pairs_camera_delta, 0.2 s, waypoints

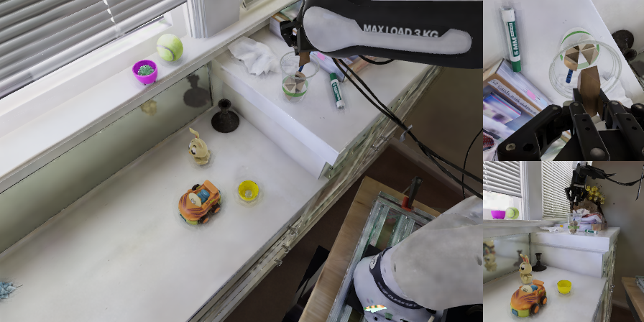R 139 -254 700, -5 20 98, -99 9 -7, 22. Camera 828, 1 -52 -86

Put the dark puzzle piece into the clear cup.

position x=+0 y=+7 z=+9 rotation rx=+0.1 ry=+0.0 rz=+0.1 grip=-22
